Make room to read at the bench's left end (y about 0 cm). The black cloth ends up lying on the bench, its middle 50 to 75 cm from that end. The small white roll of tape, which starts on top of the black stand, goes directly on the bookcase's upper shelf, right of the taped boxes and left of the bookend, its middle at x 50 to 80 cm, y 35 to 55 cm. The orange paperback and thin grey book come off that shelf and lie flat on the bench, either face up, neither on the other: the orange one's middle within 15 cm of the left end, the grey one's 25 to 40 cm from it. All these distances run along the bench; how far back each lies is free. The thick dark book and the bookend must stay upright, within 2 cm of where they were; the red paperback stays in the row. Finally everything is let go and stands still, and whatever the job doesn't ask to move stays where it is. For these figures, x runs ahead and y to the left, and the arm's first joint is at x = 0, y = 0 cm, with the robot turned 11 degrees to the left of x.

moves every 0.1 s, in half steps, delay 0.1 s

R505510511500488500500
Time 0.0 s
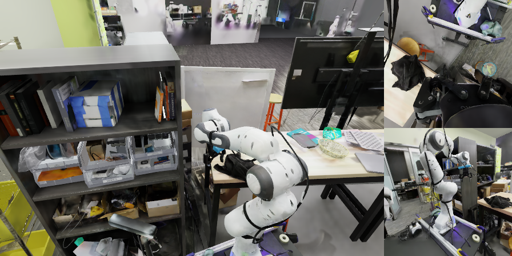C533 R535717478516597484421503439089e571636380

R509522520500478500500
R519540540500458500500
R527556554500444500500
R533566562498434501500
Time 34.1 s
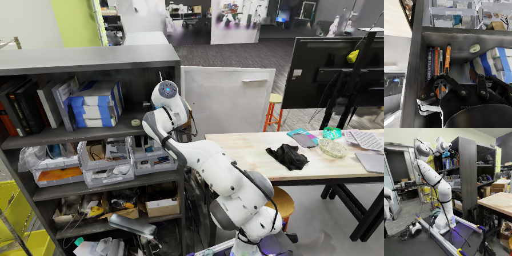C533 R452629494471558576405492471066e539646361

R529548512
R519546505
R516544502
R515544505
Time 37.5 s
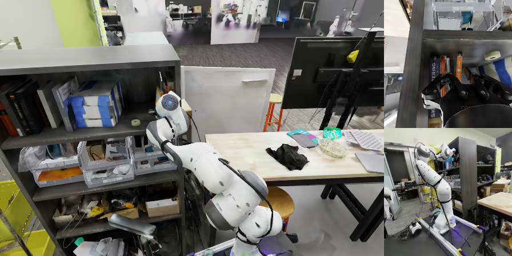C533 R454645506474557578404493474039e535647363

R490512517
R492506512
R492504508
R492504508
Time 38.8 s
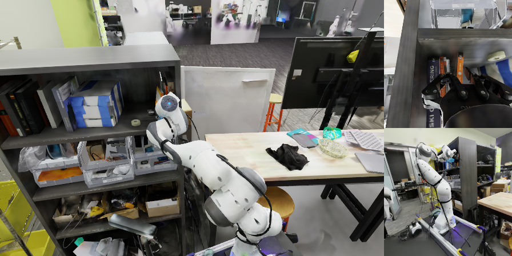C533 R453647509474557578404492475039e534646365

hold
hold
hold
hold
R500502500497500499462
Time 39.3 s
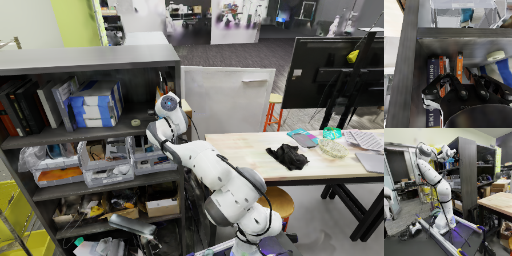C533 R453647509474557578404492474039e534646365

R500502500497500499462
R499502498497500499462
R499500498500500500478
R502502499500502500485
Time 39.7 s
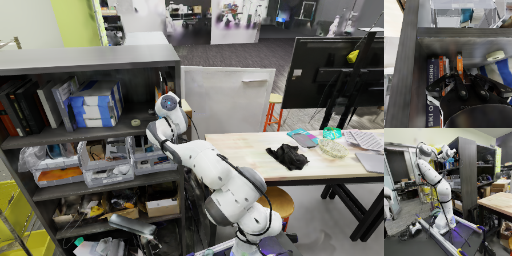C533 R453647509474557578404492474016e534646366

R502502499500502500485
R502502499500502500485
hold
hold
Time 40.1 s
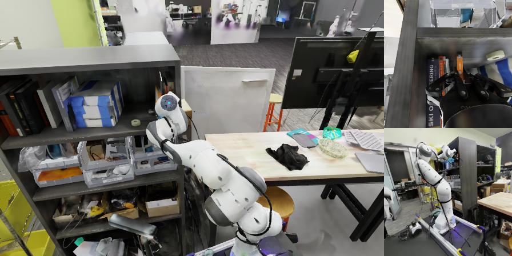C533 R453647509474557578404491475016e534646366

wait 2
R499486492
R496470484
R496458469
R496446458
R511448424504496500490
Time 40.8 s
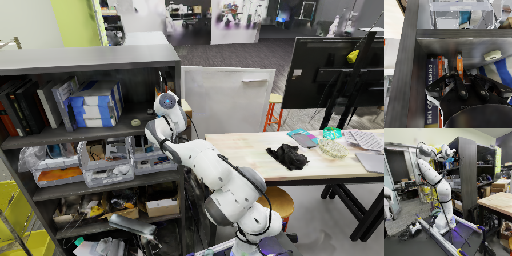C533 R452645507475559577404491475016e535646365

R527456389504494500490
R542464348505492502490
R552472320507490501490
R564478306507490501490
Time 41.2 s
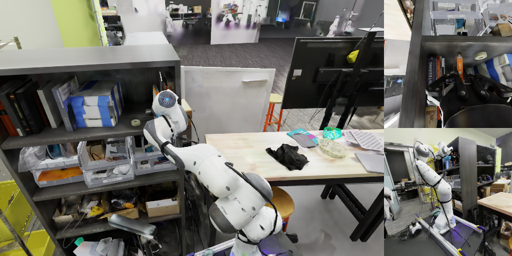C533 R453640494474560575404492473016e539648358

R570484304508488503490
R603496333505490507490
R632506364501490508490
R666522426496492512490e616578410
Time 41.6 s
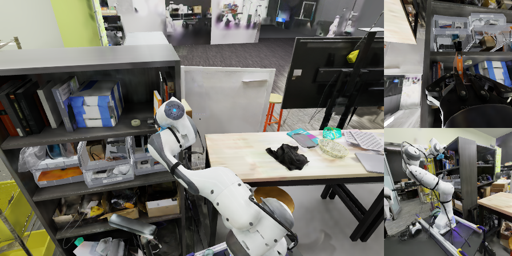C533 R463638464471560575405491470016e553658339

R684534473493492514490
R687544511489490515490
R684554529487490516490
R672558543486490519490
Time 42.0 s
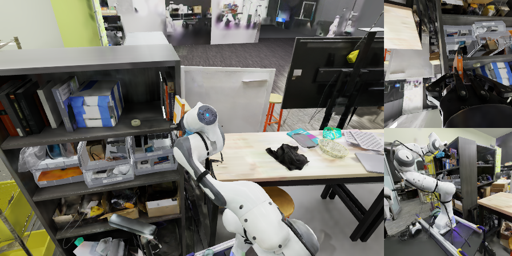C533 R488641462469562572405485472016e565665331

R663562549486490519490
R651566560486490519490
R640568569486490519490
R626572584487490521490
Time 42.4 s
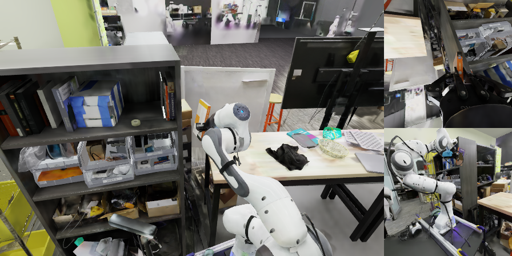C533 R514650471465566566406475475016e573667330

R616574597485490521490
R598582615484494524490
R584588632483498527490
R560598644481504532490
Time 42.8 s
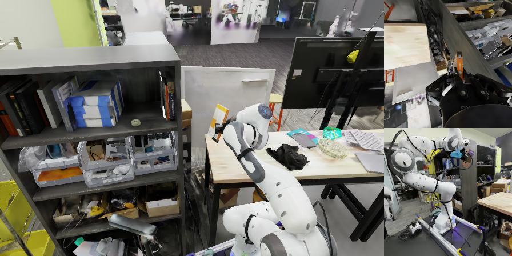C533 R535661484459569560409464479016e577663335

R546604650480508535490
R529612653479514537490
R519618653478518540490
R506622654476524541490
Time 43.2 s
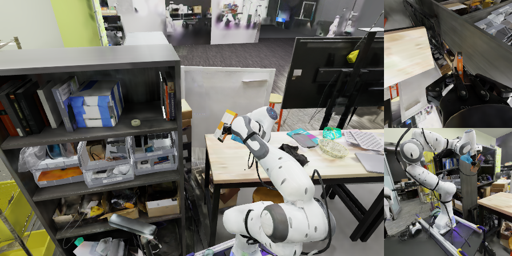C533 R546676503453568555415447493016e579650349

R500624654476526541490
R495622654476528541490
R494622656477530538490
R497624658477532538490
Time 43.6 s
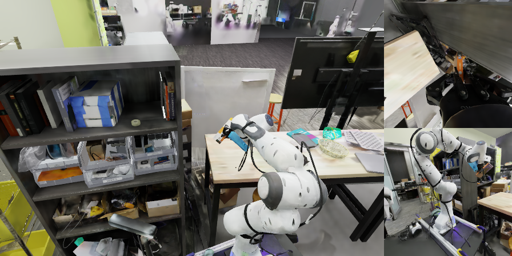C533 R547695523446565553430430514016e580640371

R498626661476532536490
R501630662475534534490
R502632664475534532490
R501634662475534532490
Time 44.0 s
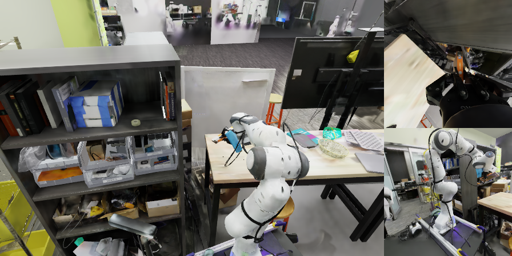C533 R548713543442561554451421537016e574635398

R501634662475532532490
R503630657477532529490
R504626648479530528490
R507612630480528526490
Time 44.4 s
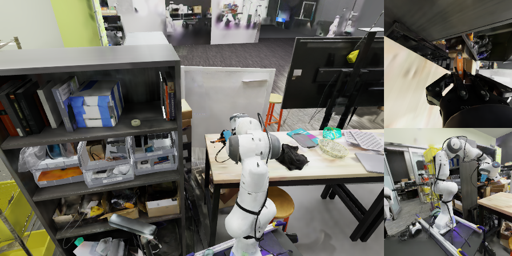C533 R547731563440558555474421555016e561640425

R506600612483524522490e441586629
R503582590488520518490e457576600
R500568574493516514490
R500560561496512510490
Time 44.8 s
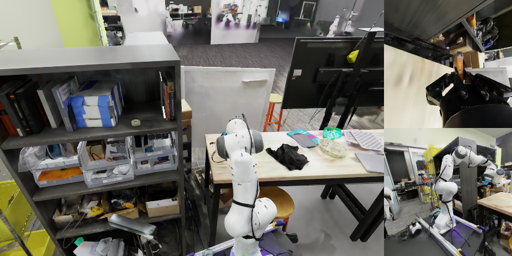C533 R548748578440557556491425566016e552652444

R500556552497510508490
R501558543500508506490
R499560539502506504490
R499566533
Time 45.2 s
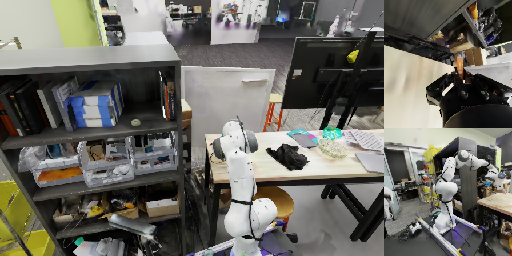C533 R548755583440556557495427568016e550658451

R498568531
R499562529
R498556527506500500490
R500536522508500499490
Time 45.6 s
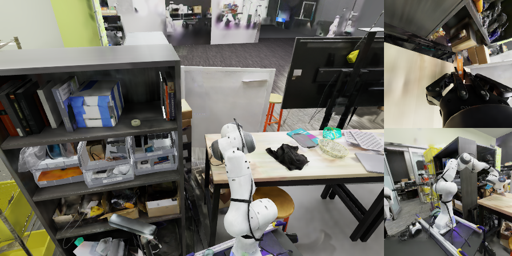C533 R548764586440557556498428570016e549664456

R500520515508500499490
R501508513509500496490
R499500509509500496490
R499500507509500496490
